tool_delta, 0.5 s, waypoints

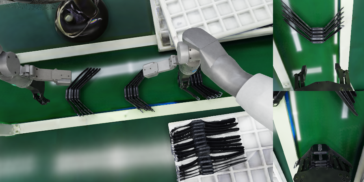R 106 806 235, 0 100 0, -11 0 99, 42. L -370 736 186, 1 100 0, 7 0 -100, 72. Camera 863, -7 97 23, 100 8 0

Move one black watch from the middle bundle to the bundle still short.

R490500507500500499495 L500500500500500500501
